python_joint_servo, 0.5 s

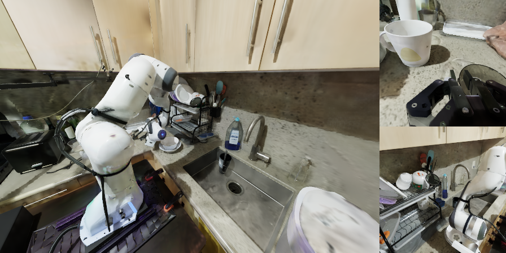R joints 9 41 35 -131 121 140 -5, 292 509 54, -6 91 -41, 99 9 6, 23. Camera -9 -413 561, 62 66 -42, 73 -68 1
arm.servo_j([0.160, 0.709, 0.615, -2.282, 2.117, 2.449, -0.083])
arm.gripper.move(0.023)

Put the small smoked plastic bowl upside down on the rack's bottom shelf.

arm.servo_j([0.177, 0.717, 0.599, -2.271, 2.119, 2.449, -0.085])
arm.gripper.move(0.024)
